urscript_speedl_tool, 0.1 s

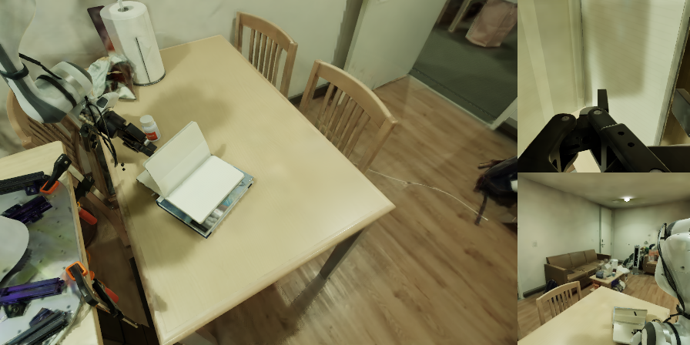R -348 650 585, 78 56 -29, -47 82 32, 56. Camera 722, 1 79 61, 100 -1 0

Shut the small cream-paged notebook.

speedl(in_tool([0.016, -0.019, 0.063, 0.00, 0.00, 0.00]), a=5)
rq_move(93)
